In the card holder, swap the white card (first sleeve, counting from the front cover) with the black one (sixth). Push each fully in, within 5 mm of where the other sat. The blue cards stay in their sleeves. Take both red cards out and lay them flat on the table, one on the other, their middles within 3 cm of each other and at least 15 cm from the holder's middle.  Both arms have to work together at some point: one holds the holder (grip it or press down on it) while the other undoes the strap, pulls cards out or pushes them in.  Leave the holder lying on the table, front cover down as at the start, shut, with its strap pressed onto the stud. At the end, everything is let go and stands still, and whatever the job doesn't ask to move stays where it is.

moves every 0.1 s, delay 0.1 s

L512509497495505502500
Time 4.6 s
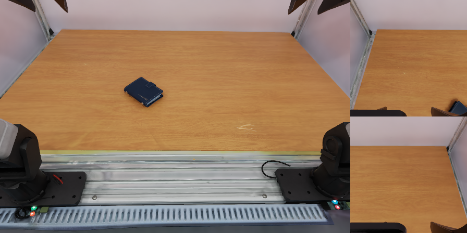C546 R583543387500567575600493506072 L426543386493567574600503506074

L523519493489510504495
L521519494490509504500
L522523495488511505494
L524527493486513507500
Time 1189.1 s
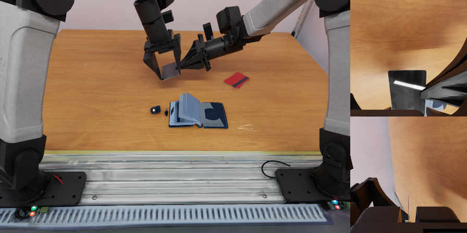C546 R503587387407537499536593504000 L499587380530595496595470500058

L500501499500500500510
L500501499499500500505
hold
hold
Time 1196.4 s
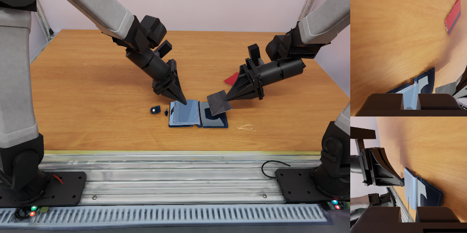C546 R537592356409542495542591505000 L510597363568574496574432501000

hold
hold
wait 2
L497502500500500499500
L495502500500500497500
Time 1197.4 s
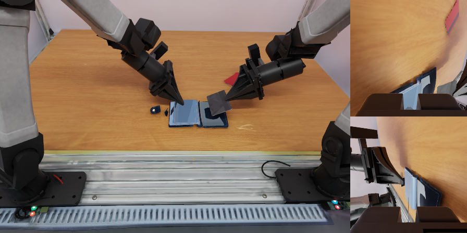C546 R537592356409542495542591505000 L508598363571570496570429501000

L494498499
L496499499
L498500499
L498502499
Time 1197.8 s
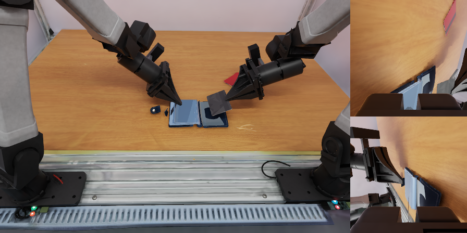C546 R537592356409542495542591505000 L507598363574567495567426502000

L498503499500500502500
L498505498
L497506498
L497508498499500503500
L497509497498500503500
L497511497498500504500
L497511497498500504500
L497511497498500503500
L497511497498500503500
L497511497498500504500
L497511497498500504500
L497511497498500503500
L497511497498500503500
L497510497498500503500
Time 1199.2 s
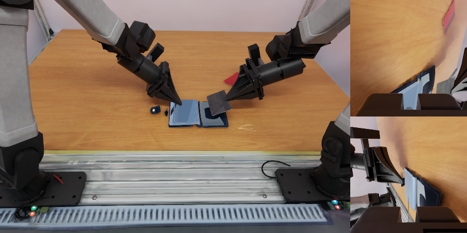C546 R537592356409542495542591505000 L507598363575566495566425502000

L497510497498500504500
L497510498499500504500
L497509499499500504500
L497508499500499503500
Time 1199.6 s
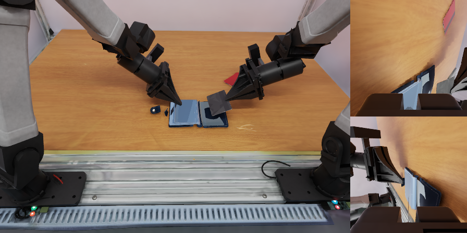C546 R537592356409542495542591505000 L507598363575566494566425502000

L497509499500499503500
L497509498499499504500
L496509498499499504500
L496509499500499503500
L497509500500499503500
L496509498499499504500
L496509498500499504500
L497509499500499503500
R496502501 L496509499500499503500
R491504503 L496509499500499504500
R488505504 L496509498500499504500
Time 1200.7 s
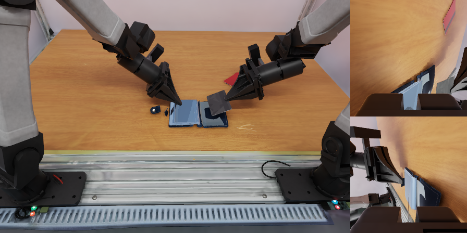C546 R537592357409542495542591506000 L507598363575566493566425503000

R487505502 L496509499500499504500
R490505500496500500500 L496509499500499504500
R492506500496500499500 L496509499500499504500
R493508499497500499500 L496509499500499503500
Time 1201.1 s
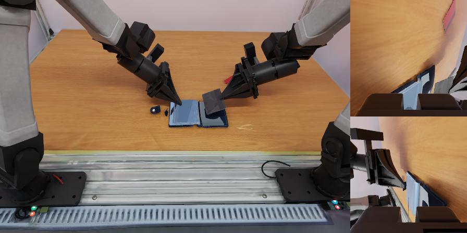C546 R533592358409541496541591508000 L507598363575566493566425503000

R493510499497500499500 L497509499500499503500
R493511498496500499500 L496509498500499504500
R493511498496500499500 L496509499500499504500
R493512498495500499500 L496509499500499504500
